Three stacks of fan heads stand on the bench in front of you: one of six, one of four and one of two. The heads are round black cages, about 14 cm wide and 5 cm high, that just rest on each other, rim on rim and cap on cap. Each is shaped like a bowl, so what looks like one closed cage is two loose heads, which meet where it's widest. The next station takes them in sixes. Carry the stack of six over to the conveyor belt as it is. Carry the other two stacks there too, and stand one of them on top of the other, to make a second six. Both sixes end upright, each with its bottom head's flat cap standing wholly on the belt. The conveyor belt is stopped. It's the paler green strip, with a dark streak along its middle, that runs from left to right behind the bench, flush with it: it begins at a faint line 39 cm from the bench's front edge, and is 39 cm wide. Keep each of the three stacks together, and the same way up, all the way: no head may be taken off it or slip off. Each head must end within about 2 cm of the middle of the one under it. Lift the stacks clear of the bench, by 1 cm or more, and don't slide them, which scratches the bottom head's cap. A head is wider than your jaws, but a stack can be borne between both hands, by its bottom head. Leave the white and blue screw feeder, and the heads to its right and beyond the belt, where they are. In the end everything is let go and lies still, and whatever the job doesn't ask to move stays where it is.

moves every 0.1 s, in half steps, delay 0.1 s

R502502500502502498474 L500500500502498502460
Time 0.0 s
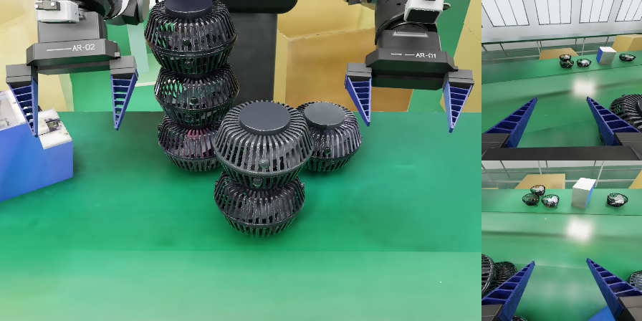C539 R445596383511559420401502488104e437591488 L555593381484525404401502517103e570589512

R502504500502502498474 L500502500504498504460
R508508501506504496486e470494494 L500500498507494510460e511500489
R510512503509506491500e461492489 L500500498511490513460e513502485
R514516503513508491500 L494502500515490517460
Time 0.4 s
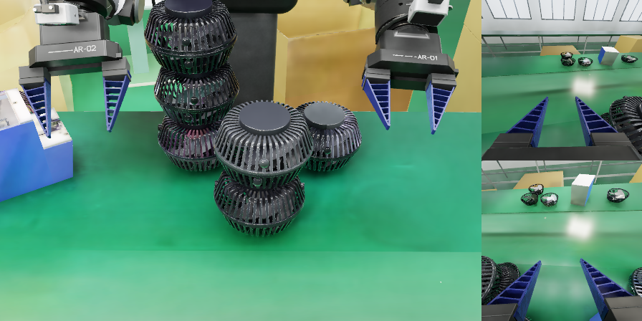C539 R446598383511562422401507492078e435590486 L555595381488531406401495511040e569590509

R518518503515512487500 L494502500520486523460
R524520502517514483500e490492469 L498504498524482526475
R522524502521516481500e480488465 L498506496526480530494e500508444
R520526503523514482500 L498508496528478532500e515504435
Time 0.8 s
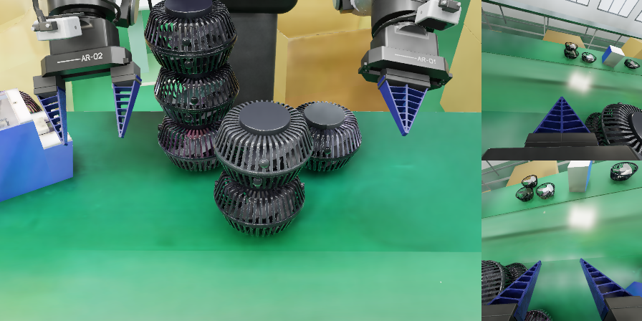C539 R450602384511570430402520505078e434589480 L554598382492546412404473495000e565592501

R524524502523516478500 L496510498530478528500
R526524504525518478500e495488464 L492512499530478530500
R524524504525518478500e484486465 L492516499530478532500e505494429
R520524503525516480500 L492518501532478532500e521488430
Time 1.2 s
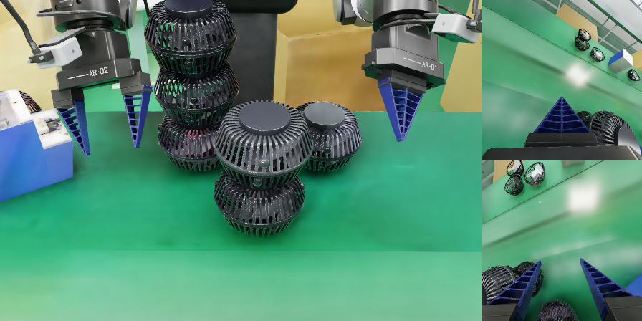C539 R456607385515580441408533522078e435587473 L553601383492564423415455471000e564592487

R522524502525518478500 L494520500532478528500
R524524502525518478500e498486470 L488520501532478528500
R524524504527518478500e486484473 L486522505534478530500e508484445
R518524505527518480500 L486524507534478530500e519482451
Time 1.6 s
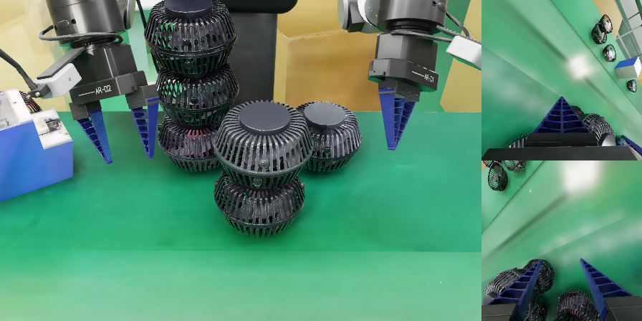C539 R461612386522586455419542541078e435584467 L550606384488579440433449446000e564589474

R522524504527520478500 L491526509534478528500
R524524504527520478500e494488478 L483528511534476530500
R526524504527520478500e484484479 L481528513534476528500e536482471
R520526505529520480500 L481530515534476528500e555480478
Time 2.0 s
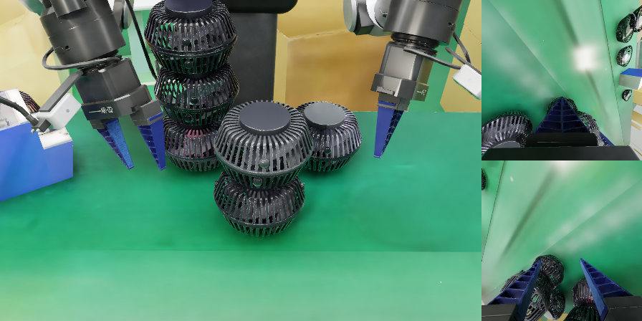C539 R466617387531590468434544560078e436582462 L547611387478588459456453423000e567586466

R525524506529520478500 L483532517534476526500
R526522504528520476500 L477532522534476526500
R526524506528520476500e485486483 L477532522534476528500e515490489
R526524506530522476500e477486486 L480534523536476526500e514494493
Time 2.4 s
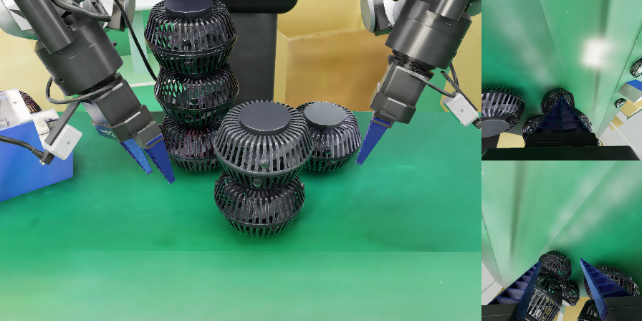C539 R472621388543588482452540578078e436580458 L542618391466591477479468408000e572584464

R519528507531522478500 L478534526536474526500
R524524504531522478500 L476532526534474526500
R528524504530522476500 L474532528534474526500
R526520504527520478500e485488489 L478530526530476522500e517502511
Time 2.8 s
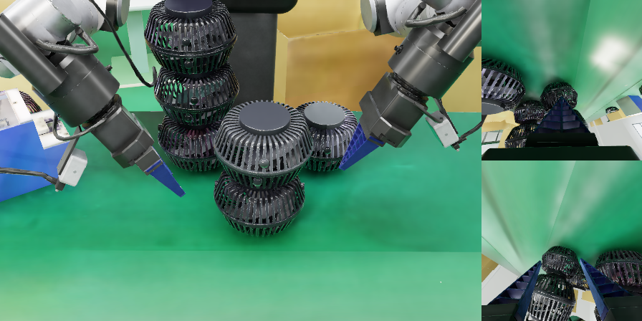C539 R477626389555583493471527592078e435577455 L537625396452587491502491400000e572584464

R521518507525518482500e475488494 L480528523525478520500e527500516
R508518505519512489500 L492528523521484513500
R510514503515510489500 L489520519517486511500
R508508499510508493500 L491510509511490509500
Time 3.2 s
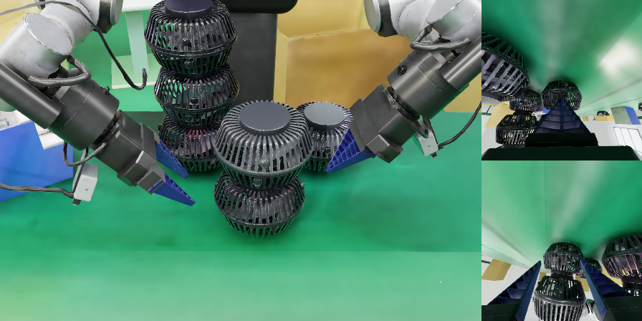C539 R480630390564577498484516597078e433576454 L534629400443582497515507401000e575584466

R506504502506506496500e484496499 L494508506506494506500e528494506
R504500500e482496501 L498504502e530492504
R494508504 L504508506
L498502502
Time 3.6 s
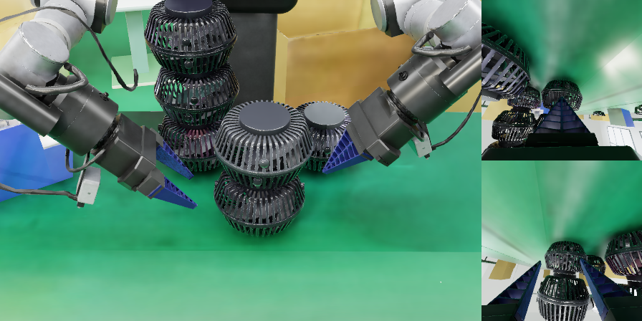C539 R481630390566575498487514598078e431575453 L533630401441581497518510402000e577584467

L500502502
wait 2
R506512500500498500500 L494512506504498502500
R518524501500496500500 L487522509508496503500
R536538505502494498500 L481536511512492503500
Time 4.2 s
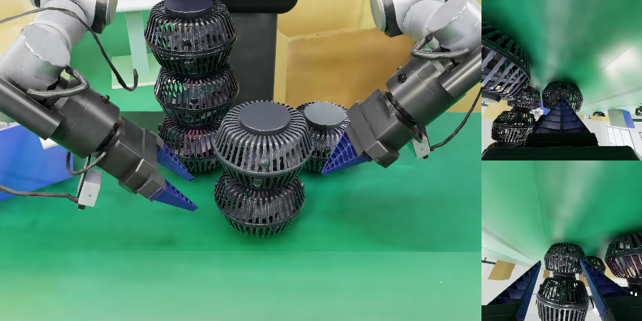C539 R482632390565576499486514598078e433575453 L532632402440580499519513403000e577584467

R549546509502492498500 L479546512512492503500e514498505
R547544511 L472544506508494503500e518494501
R543536511 L476540502
R529520510e502500500 L478520500
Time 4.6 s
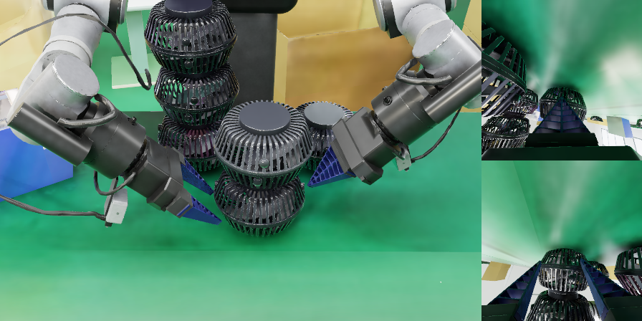C539 R492641392566575501483514598078e437575451 L527640403438579501523519405000e577584467

R521510509e494498500 L482510495
R510512505 L481506491
R517506507 L479504493e505494490
R519502507 L484502495e509492489
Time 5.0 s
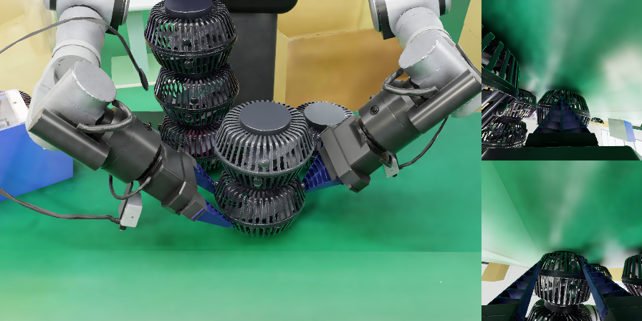C539 R495643393566575501483513598078e437575452 L523642402439579501523519405000e576584467

R521498507 L486498495
R520494505 L484494495
R520486503 L484484495
R518478503e488496499 L484476495
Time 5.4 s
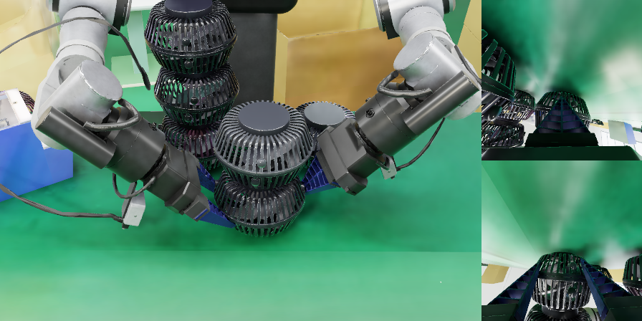C539 R495643393564576501483513598078e437576452 L523643402440580501524520405000e577584466

R518470501e484496499 L484468497
R516466501 L486462495
R516468501500498494500 L488468495e514492493
R514474501500498494500 L490474497e516492493
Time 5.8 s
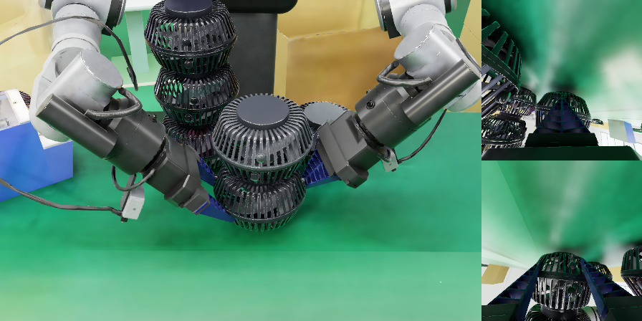C539 R495639393564576501483513598078e435575453 L523639402440580502524520405000e578583466

R514482501 L488482497
R514488501 L488486495
R512490501 L488490497
R512490501 L490490497
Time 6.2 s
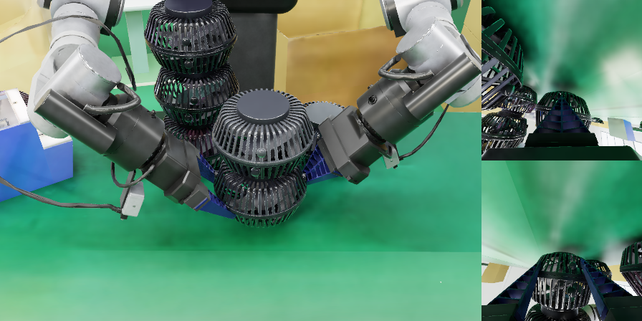C539 R495638393565576501482513598078e434575453 L523638402440580501524520405000e580582465

R512490501 L490490497
R512490501 L488490497
R512490501 L488490497
R512490501 L490490497
R512490501 L490490497
R512490501 L488490497
R512490501 L488490497
R512490501 L490490497
R508490497 L483490491
R502490496500502496500 L479490487494502500500
R487490487500508496500 L466490474488504499500
R477492480500510496500 L455490465482506499500
R464492472500514496500 L443488456476508500500
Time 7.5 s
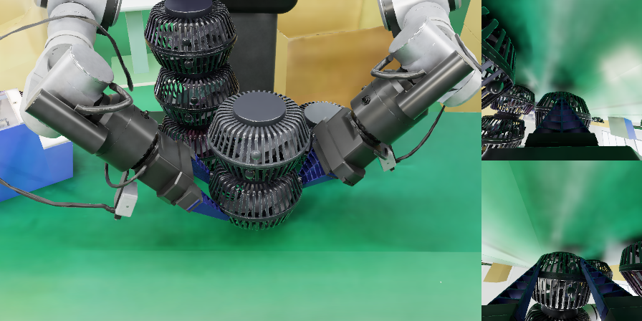C539 R491638391565576498487513598078e432575453 L519638398441581497522513403000e578582464

R458492471500518496500 L437492452474510498500
R474492478500512496500 L447490466482508499500
R474490478500512498500 L447490466482506501500
R466488470498516496500 L439492454476508500500
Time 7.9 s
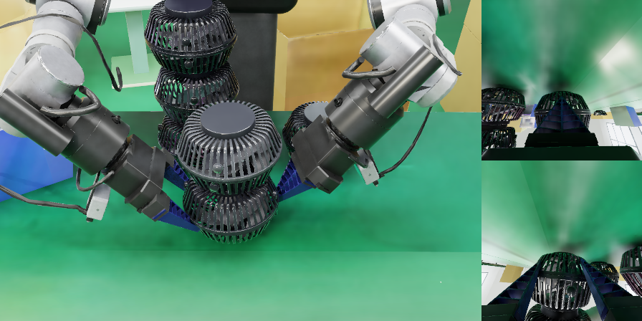C539 R482638386564576492498513599078e428574454 L511638390444582488518498402000e573582461

R466490472498514496500 L439488460478508502500e482490477
R468492472500514496500 L439488462478508502500e486490477
R464488468500516496500 L437492456476510500500
R466488470498514496500 L439490460478508502500
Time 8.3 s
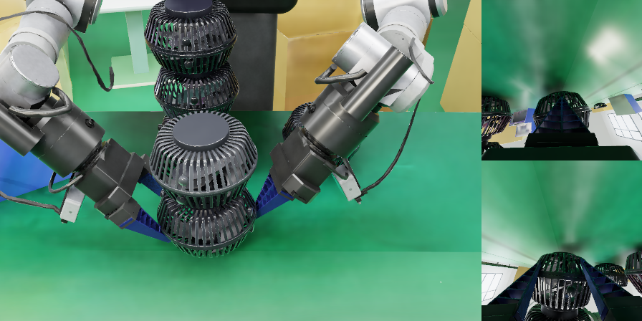C539 R472638380562576484510513599078e425573454 L501638380444580477513481403000e569581457

R468488470498516496500 L441490462478508504500
R466488468500518496500 L437494458476510504500
R466490470500516496500 L437492462478508504500e476484474
R468492470498514496500 L439492464478508504500e478482473
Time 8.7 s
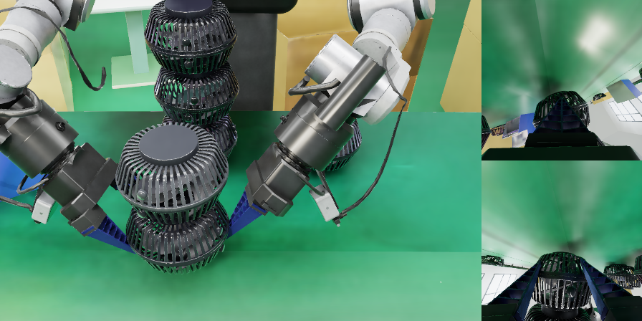C539 R462638375560577476522513597078e422572454 L491638372442575467509465407000e562579453

R468490466498516496500 L439494462478508504500
R474490472498512496500 L446494470484506505500
R480494477498510496500 L452498477486506505500
R484496477498510496500 L458502477486506505500
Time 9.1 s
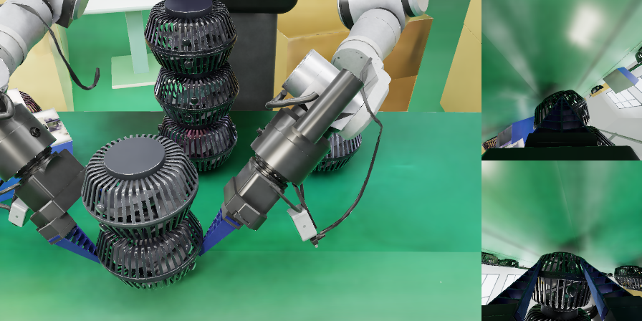C539 R454639370557576470531514594078e421570453 L483639364440569460505453412000e557576449

R491496481498508496500 L463500483490504505500e478480477
R499498482498506496500 L469502488494502502500e484480479
R503502486 L475508494496504500500
R505500490 L480506497
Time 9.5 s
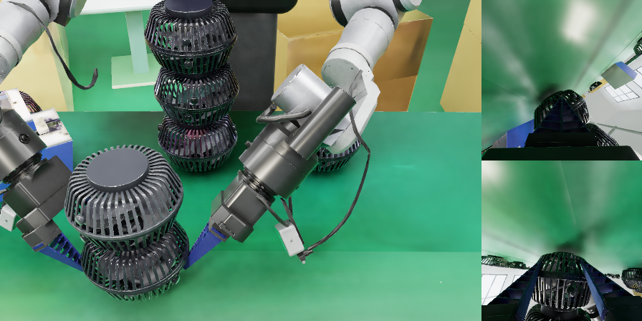C539 R450641368556576467535514593078e421569451 L479641361438566457504448415000e553573446

R511500491 L484504501
R513502491 L486504501
R516502493 L486504501
R516498493 L484500501
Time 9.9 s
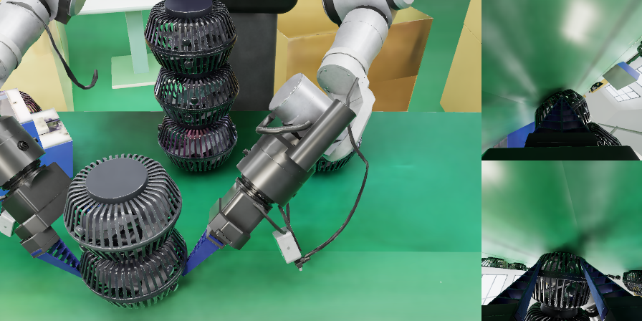C539 R450643368556576467535514593078e422567449 L478644361438566457504448415000e550572445

R516500493 L484500503
R514504493 L484502503e495490492
R512502493 L486500503e497490492
R514496493 L490498505
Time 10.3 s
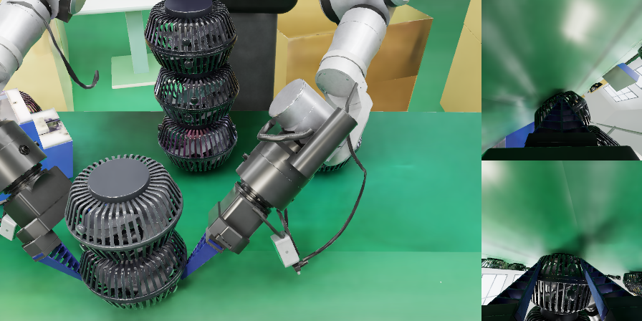C539 R450644367556576467535514593078e423566447 L478645360438566457505448415000e549571444

R514494495 L488494503
R514494495 L486494503
R514494495 L486494503
R514494495 L486494503
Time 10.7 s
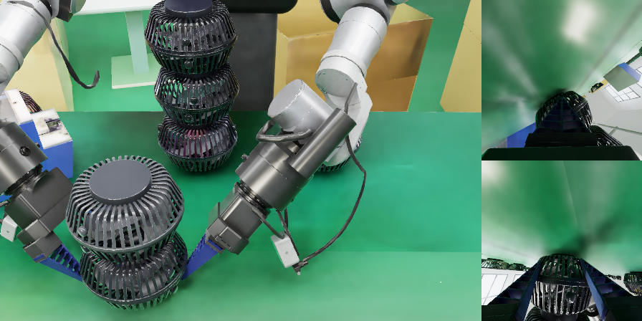C539 R451644367556576467535514593078e423565447 L478645361438566457505448415000e549570443

R514494495 L486492503
R514494495 L486492503
R514494495 L486492503
R514494495 L486492503
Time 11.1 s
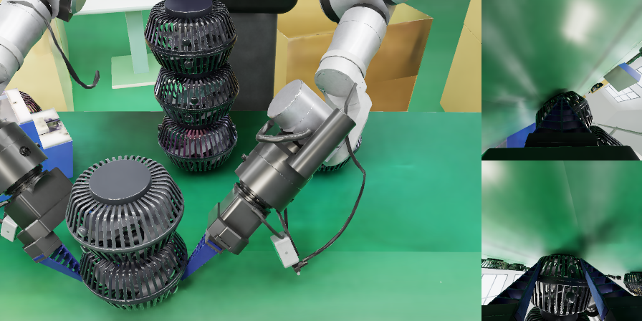C539 R451644367556576467535514593078e423565447 L478645361438566457505448415000e549570443

R514494495 L486492503
R514494495 L486492503
R514494495 L486492503
R504496498 L496494502
R494498500 L506496500
R490494501 L510494499
R488490501 L512492497
R479478510502500502500 L522490500500502500500
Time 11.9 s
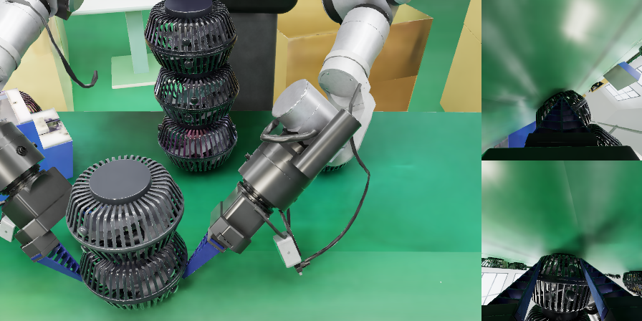C539 R449643367557575467535514593078e421565448 L479644360437565457504448415000e552571444

R467468518 L532486506
R460450529503494508500 L541484515504506498500
R463436539507492512500 L542482525506512498500e564496500
R472420554509490515518 L542476533510516497500e564488496
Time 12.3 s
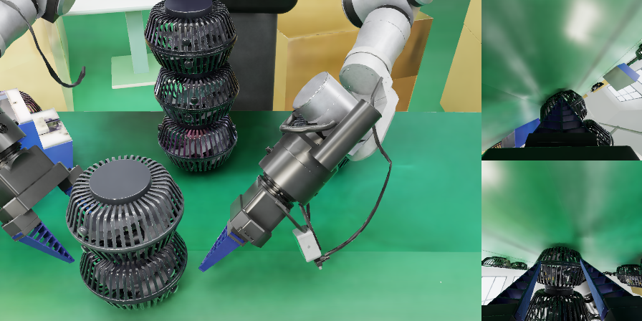C539 R442633373555578471533511594078e414568456 L487641363436567462501451413000e562571445

R477414572511490519518 L543478547514520495500
R488418587509490519510 L534470556516522497500
R497424596507492516500 L532472562518522495500
R508442608505496512500 L527470568520524495500
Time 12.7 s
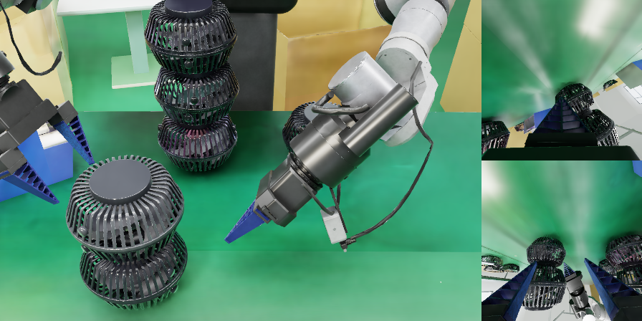C539 R440617391546587482527506596096e405569468 L496637375434573481485462409000e572568444

R512456611503500510500 L523468573520524495500
R519480621500504504500 L517464577522526494500
R517496621498508500500e467500633 L514464583524530496500
R521522621496516494500e487500659 L510468591524532496500
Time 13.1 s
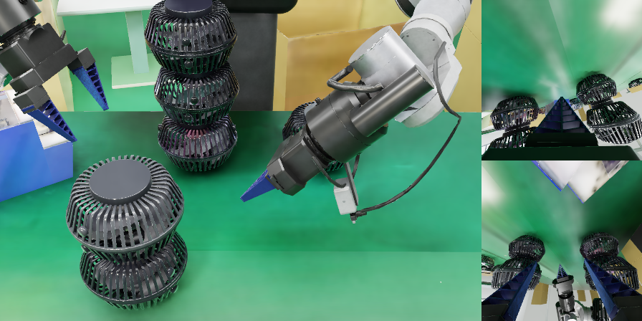C539 R443611415544588481531505595096e401572490 L501630392436576507466480408000e578565443

R518538617491520491500 L513472597524532494500
R530550612489524483500 L511480601526532494500
R535556602487528481500 L513488601524530494500
R542552585489526481500 L512498585520524497500e493514509
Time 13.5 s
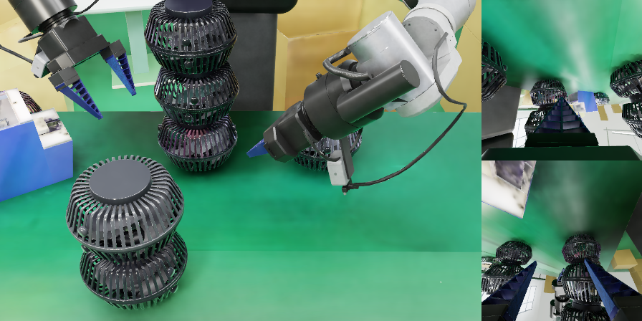C539 R449621437548580465547510588096e411572524 L504626414444575535445498416000e578564442

R547546571491522483500 L509502572516520497500e493516509
R544536551493516486500 L506506552512514499500
R539528541497512488500 L505506540508510499500
R526518526497508492500 L502504526504506500500
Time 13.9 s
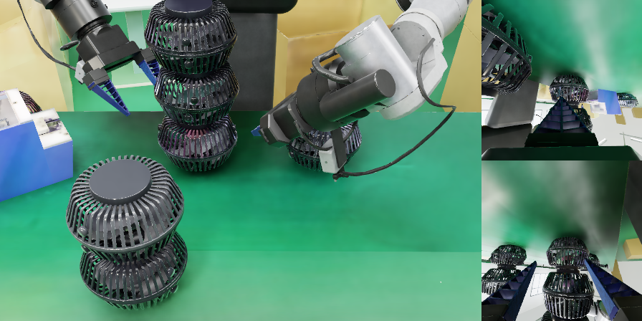C539 R458628448551573454558510581096e428569544 L505627425449572548437507423000e577565443

R517512517500506496500e501478520 L501502516502504500500
R506506506e485484509 L500500506
R502504506
hold
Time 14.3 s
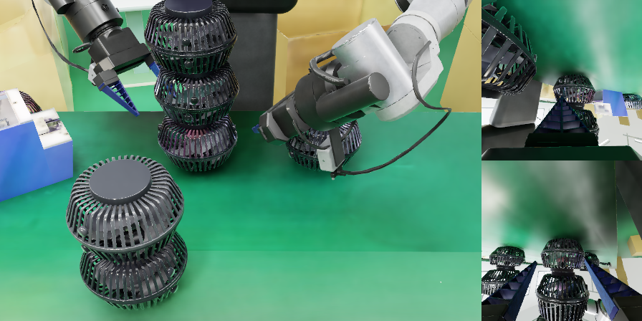C539 R460630450551572452560510579096e431566547 L506628427450571549435507424000e577566443

hold
R504512498 L494512502502498498500
R509526491502498500500 L486526505502496496500
R523540480e488524475 L478544506502496494500
R532548472500498500500e492528468 L474554506502496494500
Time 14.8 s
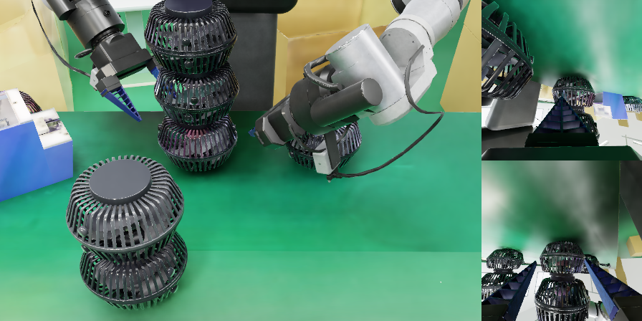C539 R462634448551572453560509579096e431568545 L503633428451572549437510423000e574568444

R536544475 L473548510
R536536475 L471536510
R525518484 L478520508500498498500
R517508489e483504489 L484512507
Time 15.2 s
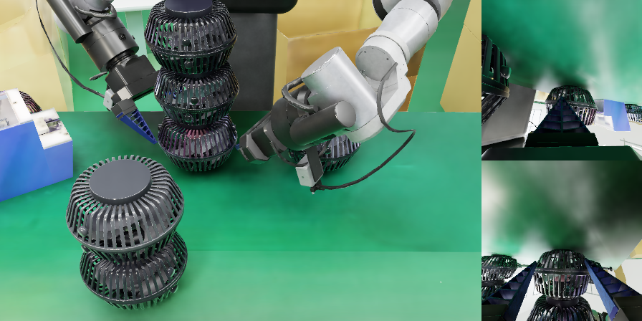C539 R469642444552572454559509580096e430573540 L497640430452573549438511422000e569570444

R517510489e477502488 L482510507
R519506491 L481506509
R517500491 L480502507
R515498491 L480498507
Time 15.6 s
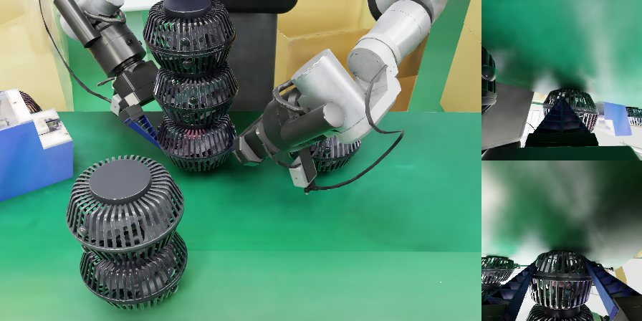C539 R471643442551573454559509580096e428574538 L495642431453574548439512422000e568571445

R517494491e489502493 L479494510
R515484491e483498493 L479486510
R515476491 L481478509
R515466491 L484468507
